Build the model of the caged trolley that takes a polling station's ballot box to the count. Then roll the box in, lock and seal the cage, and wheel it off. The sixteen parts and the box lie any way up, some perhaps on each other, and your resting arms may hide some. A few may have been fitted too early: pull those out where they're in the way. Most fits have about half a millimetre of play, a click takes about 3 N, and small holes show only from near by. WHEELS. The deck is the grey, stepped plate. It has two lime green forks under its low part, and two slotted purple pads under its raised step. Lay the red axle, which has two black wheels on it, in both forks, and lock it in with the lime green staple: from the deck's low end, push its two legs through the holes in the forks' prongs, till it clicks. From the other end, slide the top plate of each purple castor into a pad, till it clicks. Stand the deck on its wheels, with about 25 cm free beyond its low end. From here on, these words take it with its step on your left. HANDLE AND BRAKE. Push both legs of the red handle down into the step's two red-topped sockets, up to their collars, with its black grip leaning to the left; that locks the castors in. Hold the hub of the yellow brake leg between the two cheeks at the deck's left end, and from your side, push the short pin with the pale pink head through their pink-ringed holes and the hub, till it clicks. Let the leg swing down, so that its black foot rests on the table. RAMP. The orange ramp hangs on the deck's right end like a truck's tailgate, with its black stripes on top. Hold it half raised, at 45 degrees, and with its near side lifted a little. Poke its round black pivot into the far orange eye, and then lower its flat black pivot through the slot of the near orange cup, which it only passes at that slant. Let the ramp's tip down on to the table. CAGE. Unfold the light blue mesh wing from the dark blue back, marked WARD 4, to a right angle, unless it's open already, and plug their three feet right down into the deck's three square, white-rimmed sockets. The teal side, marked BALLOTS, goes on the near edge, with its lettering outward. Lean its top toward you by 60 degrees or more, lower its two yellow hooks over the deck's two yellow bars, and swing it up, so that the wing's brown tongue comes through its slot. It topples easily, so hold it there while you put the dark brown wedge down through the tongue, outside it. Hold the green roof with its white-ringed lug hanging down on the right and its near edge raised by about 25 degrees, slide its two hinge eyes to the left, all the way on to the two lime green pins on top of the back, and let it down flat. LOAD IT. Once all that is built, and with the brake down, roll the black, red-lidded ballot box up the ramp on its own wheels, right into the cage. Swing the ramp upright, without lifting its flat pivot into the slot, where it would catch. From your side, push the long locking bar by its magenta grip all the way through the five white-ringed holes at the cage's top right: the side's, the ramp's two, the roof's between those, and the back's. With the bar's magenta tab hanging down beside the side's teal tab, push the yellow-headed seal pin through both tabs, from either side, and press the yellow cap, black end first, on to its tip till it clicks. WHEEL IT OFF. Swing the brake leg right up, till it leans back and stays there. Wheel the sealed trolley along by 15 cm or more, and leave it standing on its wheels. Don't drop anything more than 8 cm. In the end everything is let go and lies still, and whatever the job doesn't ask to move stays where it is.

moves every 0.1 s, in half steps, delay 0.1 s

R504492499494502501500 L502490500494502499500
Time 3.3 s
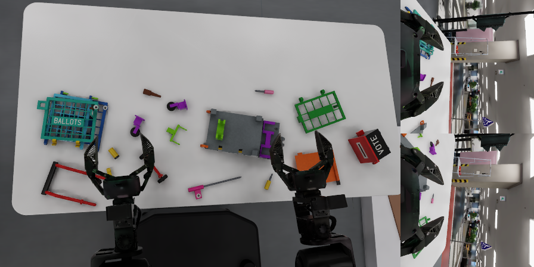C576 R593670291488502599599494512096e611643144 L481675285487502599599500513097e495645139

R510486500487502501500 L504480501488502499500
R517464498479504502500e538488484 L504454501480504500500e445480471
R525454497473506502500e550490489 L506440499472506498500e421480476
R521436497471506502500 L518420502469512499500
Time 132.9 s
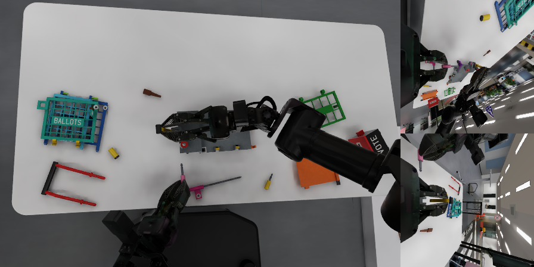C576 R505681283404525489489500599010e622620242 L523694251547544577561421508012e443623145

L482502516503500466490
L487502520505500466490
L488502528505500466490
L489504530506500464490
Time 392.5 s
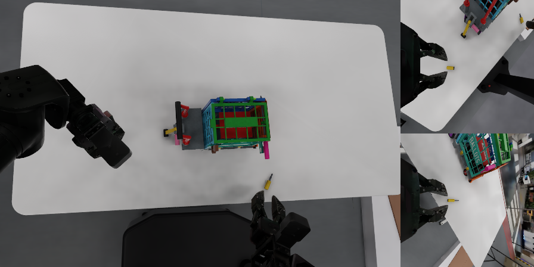C576 R587703244530571564591499458032e632641148 L475699272517597481428499430038e436588222

L495516497500512498500
L495516497500510498500
L497510497
L498506498
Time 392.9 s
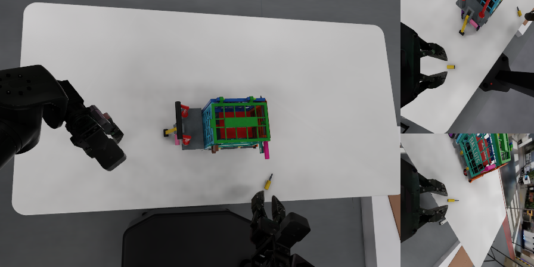C576 R587703244530571564591499458032e632641148 L474701272517597481424501435038e437589223

L502504498
L502502498
L502502498
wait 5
R501504504 L501506496
R504508509 L501512494
R507516516502500500500 L502522490
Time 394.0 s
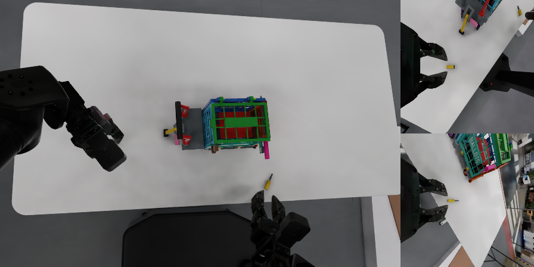C576 R587704244530571564591499458032e631641147 L474702272517597481424501435038e438590224

R510518521e484504497 L502526490
R509514516e483502494 L500522492
R510514508 L499518494498500502500
R508514508 L501516496
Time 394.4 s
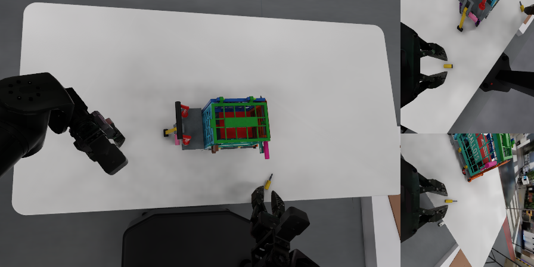C576 R588707247530570565591500458032e630642147 L475707270517597480424500435038e439591224

R506514510 L503516497
R505510513 L501516496
R504508511 L500510498
R506506512 L498510498
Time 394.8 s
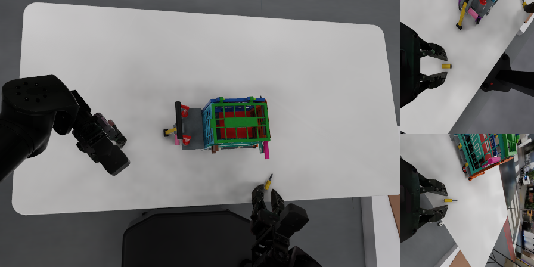C576 R589709249530570564591500458032e630642148 L475709269517596480424500435038e440593225

R506508512 L500512498
R504506509 L500510498
R501502504500502500468 L498504500500500502462
R501500504500502500468 L498500502502500500462
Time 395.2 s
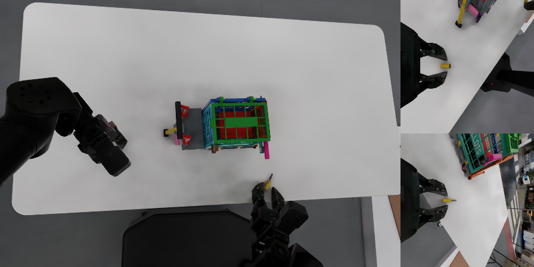C576 R589710250530571564591500458024e629643149 L476711269517596480424500435029e440593225

R502500502500502500477 L498500500500500500471
R502500502500500500490 L496498499500500500487
R502502502500500500490 L496498499500500500486
R502500502500500500490 L496498499500500500486
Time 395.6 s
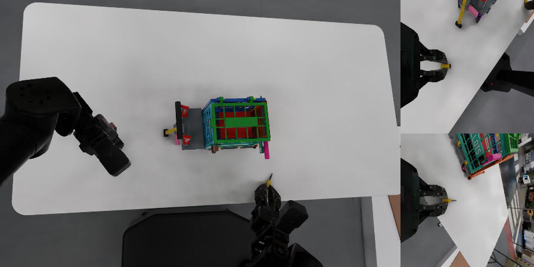C576 R589710250530571564590500457011e629643149 L476711269517596480424500435015e440593225

L496498501
L496498501
L496498501
L496498501
L498498502
hold
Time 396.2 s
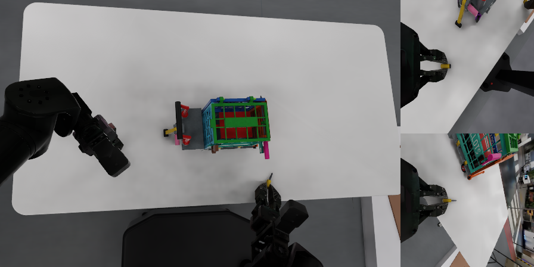C576 R589710250530571564590500457011e629643149 L475711269517596480424500435015e439593225

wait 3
R500490500 L500492500
R500480500 L502484500
R499468504502492500490 L513474497504496499490
R499464506500486500490 L523470491506494499490
R500468510500476500490 L538468478509492496490
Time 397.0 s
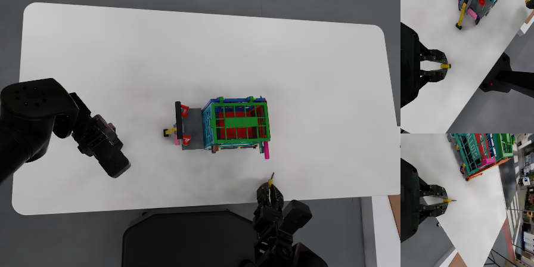C576 R589706250528571565592500461011e632642150 L476707268517597481425500434015e437591222

R498472516502468500490 L551468474512488494490
R500476518502464500490e564474514 L561472466512486492490
R500478518502464500490e562472518 L569474466514484491490
R504486511500476498490 L549482474510490492490
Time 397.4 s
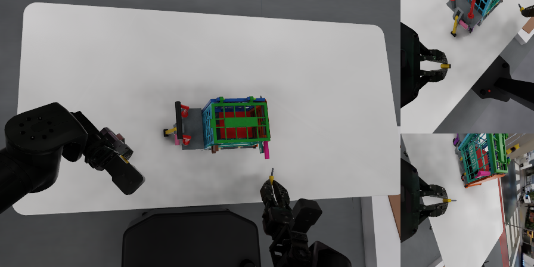C576 R588701254509571570599501486011e645637153 L486702262522597493434510426015e430588212

R504488511500476498490 L550482476510490494490
R495484515502470500490 L560482479516484493490
R502484517502476498490 L557484476512490492490
R501484515502474500490 L556488471510488494490
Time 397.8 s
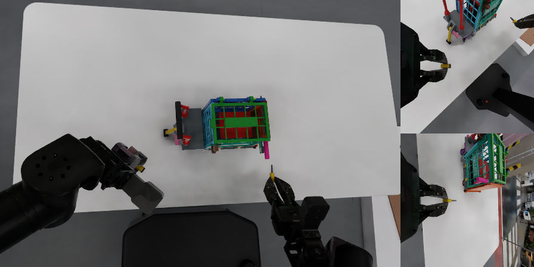C576 R588699255499571570600500502011e654633157 L495699259525597503440518422015e427588207

R498482516502468500490 L562486479514482493490
R505486515502478498490 L553488475508490493490e497518487
R500486516500476500490 L552488479510490494490e501522494
R495484513500466500490 L562484487514482493490
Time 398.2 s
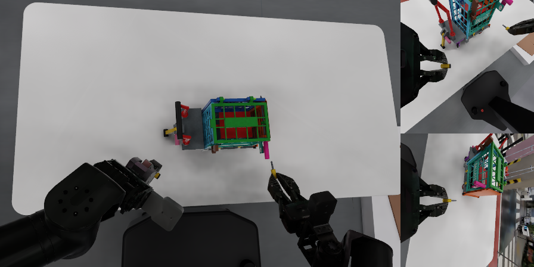C576 R588697257486571569598500520012e663627163 L504696256528595514449527418015e427590205

R504482517504478499490 L553488481508490493490
R501486515502476498490 L554486485508490493490
R495486513500466500490 L561484493514482493490
R503478523502462498490 L580480489516484491490
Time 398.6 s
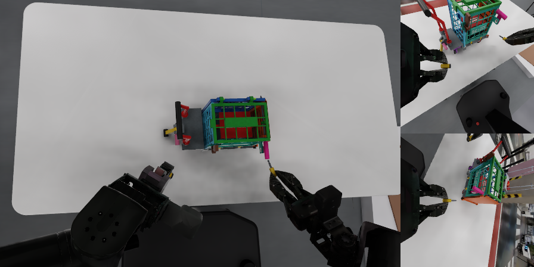C576 R587695259471571564592501540012e670619170 L514693256529592526460536416015e429594208

R505480522500462498490 L578482491514484491490
R505482522500462498490 L578482499515484489490
R505482524502462498490e519462535 L577482503514484491490
R505482524502462498490e514470530 L574482506514482491490
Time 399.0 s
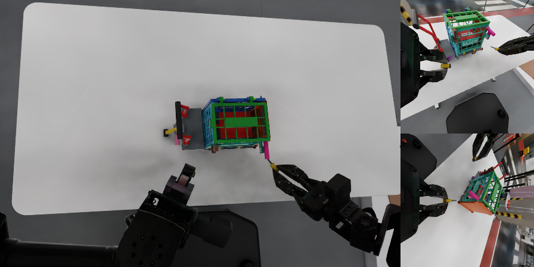C576 R587691262454571553576501564012e677609179 L527689257529587541473548417015e438605216

R505484524502462498490 L576482509515482489490e577592521
R505482524502462498490 L571484514512484490490
R503482521500462500490 L567488519511488488490
R503490515502478500490 L538492513507488495490
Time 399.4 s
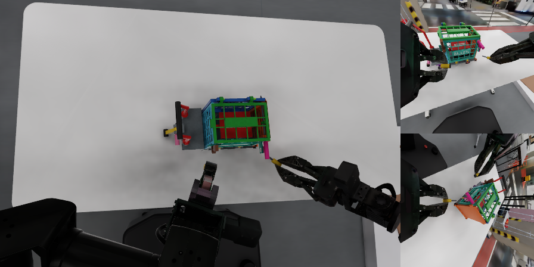C576 R587688265441571538555500584012e679605185 L541685261529579553486559420015e451621220

R504490517502478498490 L533496507506486499490e568612425
R498490510498466500490 L544500506506482501490e593620422
R501482523502464500490 L557498509509480498490e608614430
R497482522502468500490 L559494509511480496490e608596438
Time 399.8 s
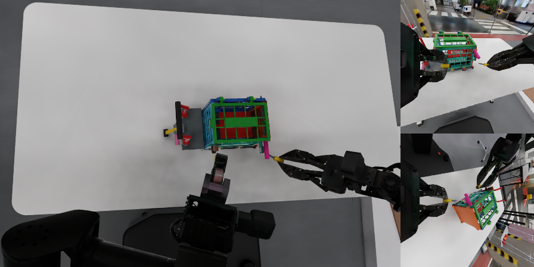C576 R587685268434572523532500595012e678605190 L548682267528574561494565424015e461634213

R499490514500478500490 L548498505509482498490e590572446
R497488516502478502490 L536506502504488499490e566548459
R497490512500474502490 L525508506500492498490
R497490514500476500490 L518500510503492497490
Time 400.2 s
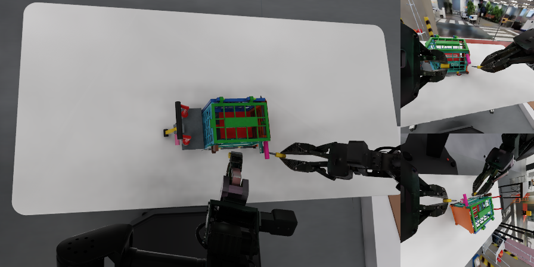C576 R587683270431572510515500599012e676608194 L555681269523571567501568427015e474645206

R496494509502486500490 L513496507503496497490e519518469
R496494507502486502490 L509498504500498498490e515520458
R497494505500478500490 L505502503500494498490
R497490512500478500490 L509502504500494498490
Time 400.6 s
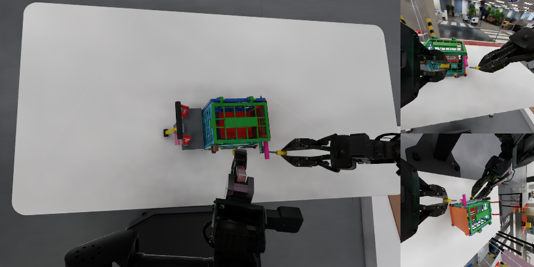C576 R588681271430572503504500600012e674610198 L557680271522569569503570429015e477647202

R495490511500482502490 L511500505500496498490
R498494508500484500490 L511498507503496497490e522518458
R497498503500490500490 L507498504e516516456
R495500503 L499508496
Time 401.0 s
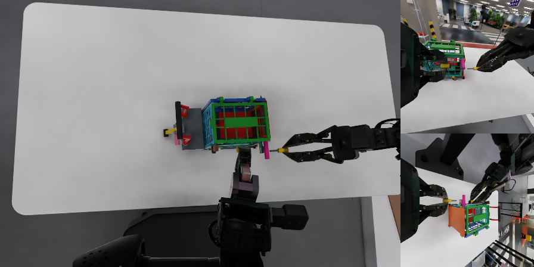C576 R588679273431572494491500600012e672613202 L559680272521567571506571430015e481649198

R497502497
R497502497
R497502497
R497502497
hold
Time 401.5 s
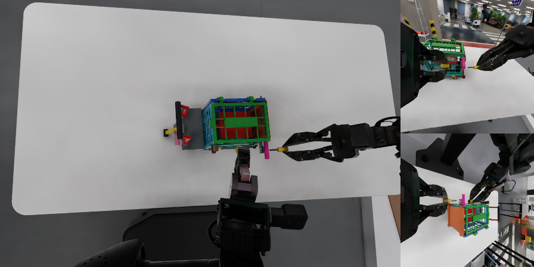C576 R587680273431572494491500600012e671613203 L559680272521568571507571430015e481650196

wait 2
R494500501
R489498502500500502490
R485498501
R485500501
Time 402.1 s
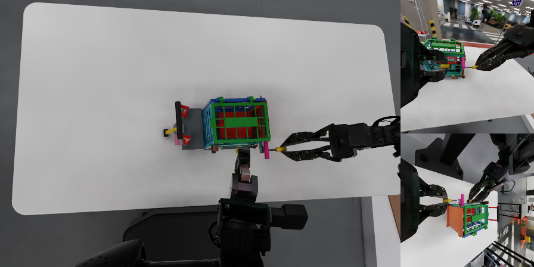C576 R586680273430571493491500600012e671614203 L559680272521568571507571430015e481650196

R488500499
R490498500
R490498500
R486500499
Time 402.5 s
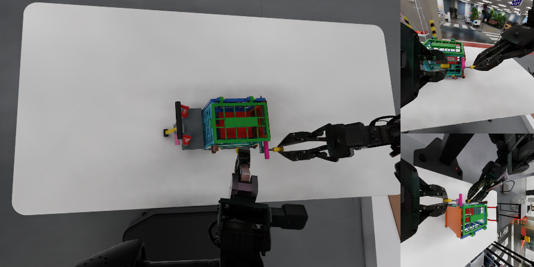C576 R584680273430571493491500600012e670615204 L559680272521568571507571430015e481650196

R484500498
R482500498
R482498500
R482498498
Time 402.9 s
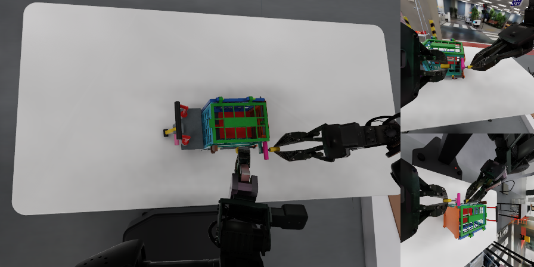C576 R581680273430571493491500600012e669616204 L559680272521568571507571430015e481650196

R488500499
R488500499
R486500499
R488500499
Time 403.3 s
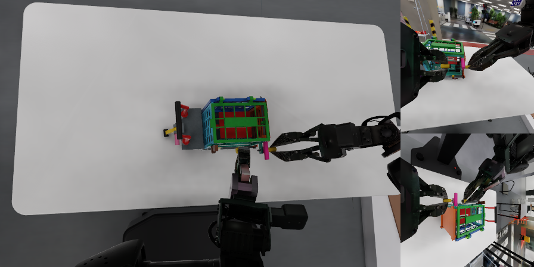C576 R578680273430571493491500600012e668617205 L559680272521568571507571430015e481650196

R490500500
R496500501
hold
hold
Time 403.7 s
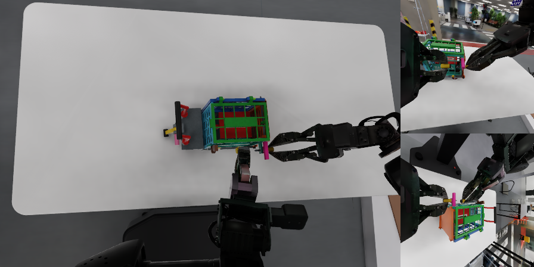C576 R577680273430571493491500600012e668617206 L559680272521568571507571430015e481650196

hold
hold
R498500500
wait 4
L504500499
L508500500
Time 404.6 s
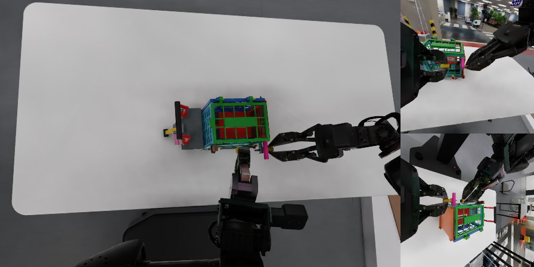C576 R577680273430571493491500600012e668617206 L559680272521567571507571430015e482650196

L511502498
L513502499e518512463
L511502496e518514455
L505508495
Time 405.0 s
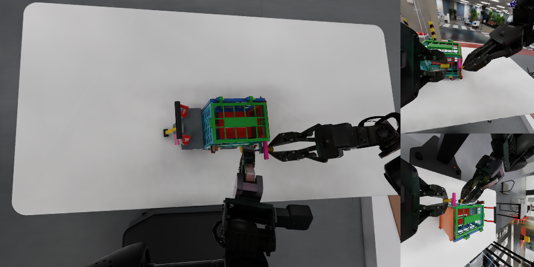C576 R577680273430571493491500600012e668617206 L562680272522567571507571430015e484651193

L504506499
L504502501
Le501502488
Le498502489
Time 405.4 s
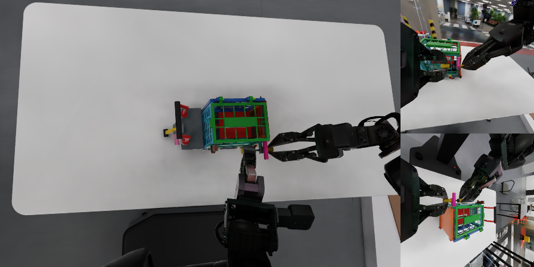C576 R577680273430571493491500600012e668617206 L563680272521567571507571430015e486652191

hold
hold
hold
hold
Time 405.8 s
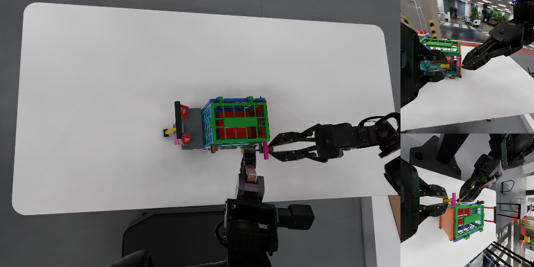C576 R577680273430571493491500600012e668617206 L563680272521568571507571430015e486653190

L500500500500502500490
L502500500
L504500501
L508500502
L512500501500502498490e511504486
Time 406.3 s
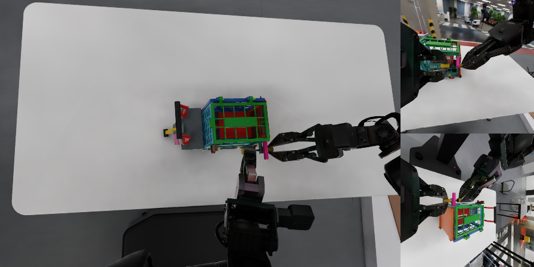C576 R577680273430571493491500600012e668617206 L564681272522568570507571430015e487653189

L514498501e511504486
L513502499
L515500499
L515500499
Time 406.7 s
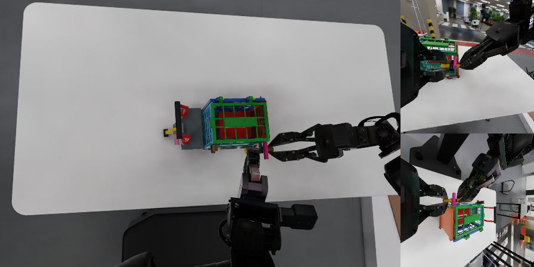C576 R577680273430571493491500600012e668617206 L566680272523567570506571430015e489653188

L515500499
L513500499
L510500500
L506500499
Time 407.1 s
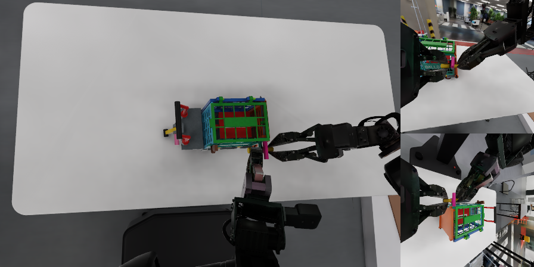C576 R577680273430571494491500600012e668617205 L568681272522567570507571430015e491653188

L505500497
L505500497
L505500497
L505500497
L504500499
L504500499
L504500499
L504500499
L504500499
L504500499
L504500499
L504500499
L502500498
L500498498
R500500498500500502516 L500498498500500500516
R500500500500500500516 L502500498500500500516
R502500500500500500514 L502500500500500500514
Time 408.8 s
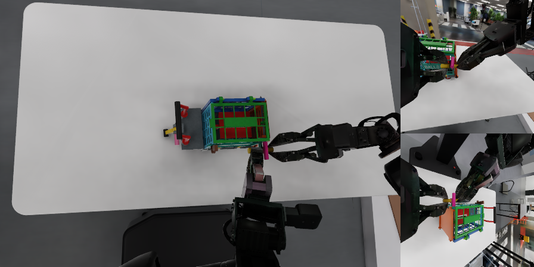C576 R577680272429571493490500600021e668618205 L568680272523567570507571430024e491653188

R503500505500500500506 L498502502500500500506
R501498504
R501498504 L496500501
hold
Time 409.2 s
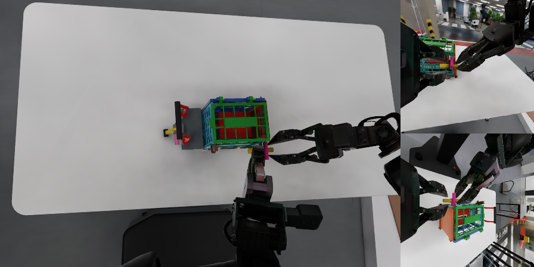C576 R577680273430571493490500600026e668617205 L568680272523567570506571430029e490653188

hold
R508494502 L491496496500504500500
R514486501 L484492490500510500500
R528476504 L467486482500520500500
R536468504 L455480480500524500500
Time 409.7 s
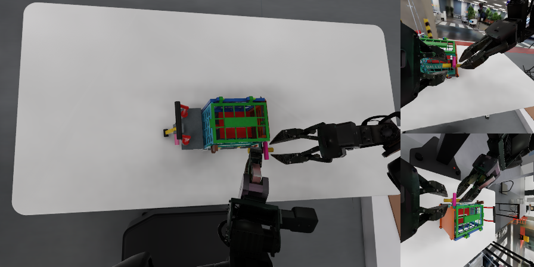C576 R579677273429570493490501600026e669615205 L565680269528568568501570429029e482652188

R546464504 L446482476501516494500
R551464503 L449488472503508488500
R552470504 L454506459498496481500
R551476503 L459516454497484475500
